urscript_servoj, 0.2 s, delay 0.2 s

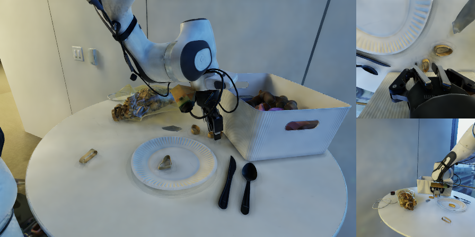R joints -8 4 -16 -132 -15 149 43, 522 -252 18, 15 -23 -96, 82 57 0, 52. Camera -62 -355 346, 83 33 -44, 39 -92 4
servoj([-0.1341, 0.0676, -0.2875, -2.2963, -0.2588, 2.5980, 0.7499])
rq_move(104)

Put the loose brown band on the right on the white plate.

servoj([-0.1316, 0.0828, -0.2868, -2.2767, -0.2717, 2.5941, 0.7875])
